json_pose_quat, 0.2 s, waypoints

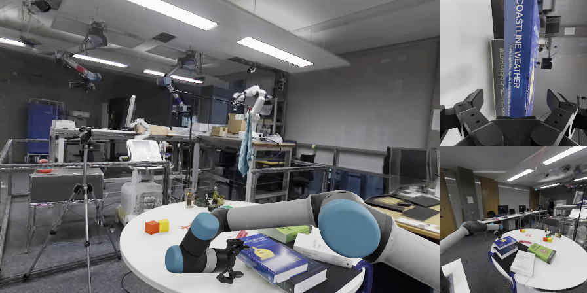R 656 237 71, -12 -96 -25, -2 -25 97, 85. Camera 74 917 530, 74 -67 -6, -66 -75 7
{"arm": {"position": [0.656, 0.237, 0.071], "rotation": [0.611, 0.790, -0.046, -0.039], "gripper": 0.085}}

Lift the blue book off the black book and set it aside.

{"arm": {"position": [0.654, 0.214, 0.074], "rotation": [0.609, 0.791, -0.048, -0.037]}}
